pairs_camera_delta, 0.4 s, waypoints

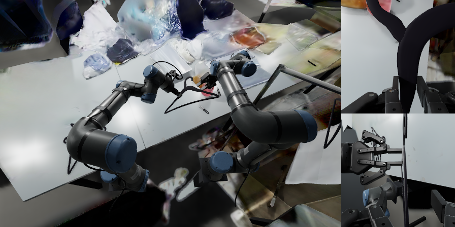R 189 -170 959, -78 51 36, 55 29 78, 60. L 58 -131 1017, 56 29 78, 56 56 -61, 26. Camera 1086, -1 -52 -85

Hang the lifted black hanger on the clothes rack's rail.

R: position x=-5 y=+2 z=+1 rotation rx=+0.4 ry=+0.0 rz=+0.0 grip=-39 | L: position x=+0 y=+0 z=+0 grip=-26
